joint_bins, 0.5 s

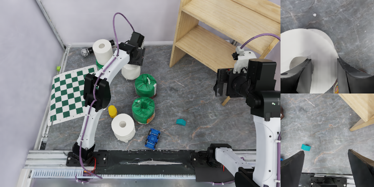R joints 0 58 89 -72 -3 -2, 217 -295 333, 75 5 -66, 7 -100 0, 77. L joints -27 136 128 -48 -9 -12, 519 68 101, 56 -11 -82, -20 -98 -1, 36. Camera -161 11 951, 49 3 -87, 1 -100 -3

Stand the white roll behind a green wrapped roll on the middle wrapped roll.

128 128 128 128 128 128 220 123 119 133 119 131 136 0
